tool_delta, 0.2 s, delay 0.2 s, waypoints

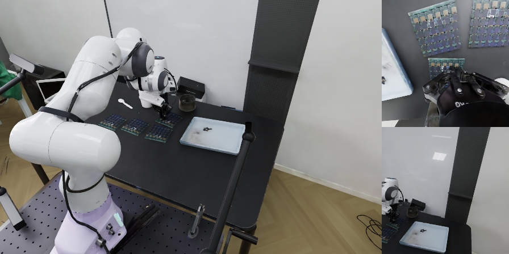R -166 842 1127, -1 100 -1, -85 0 53, 17. Camera 862, -1 63 78, 100 1 0

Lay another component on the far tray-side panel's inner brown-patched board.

R499502501500499500483
